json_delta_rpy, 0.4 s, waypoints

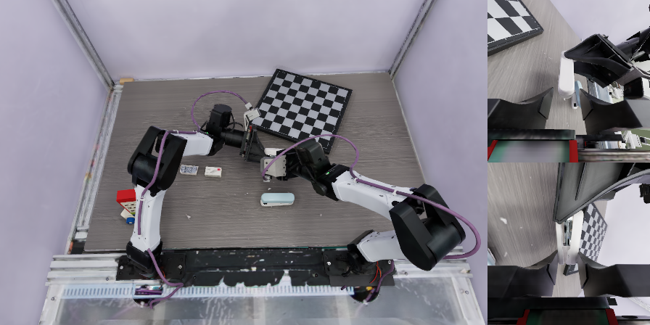R 316 -122 90, 62 48 -62, 71 -1 71, 39. L 322 -53 83, -20 -97 -17, -69 2 72, 55. Camera -176 -5 948, 48 3 -87, -1 -100 -4

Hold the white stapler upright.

{"right": {"position": {"x": 0.2, "y": 0.1, "z": 0.3}, "rotation": {"roll": 0.1, "pitch": -0.1, "yaw": 0.0}, "grip": 0.33}, "left": {"position": {"x": 0.5, "y": -0.2, "z": -0.2}, "rotation": {"roll": -0.1, "pitch": -0.4, "yaw": 0.0}, "grip": 0.17}}
